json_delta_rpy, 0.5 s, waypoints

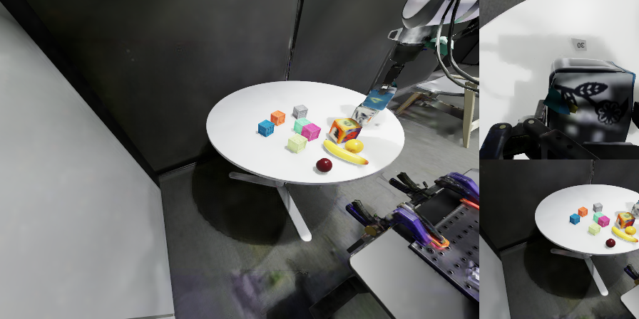R 560 -309 148, -1 1 -100, -35 94 1, 88. Camera 222 512 454, 66 -25 -71, -43 -90 -8

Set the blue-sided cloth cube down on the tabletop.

{"arm": {"position": {"x": 0.0, "y": 0.0, "z": -20.0}, "rotation": {"roll": -0.1, "pitch": -0.2, "yaw": -0.4}, "grip": 0.55}}
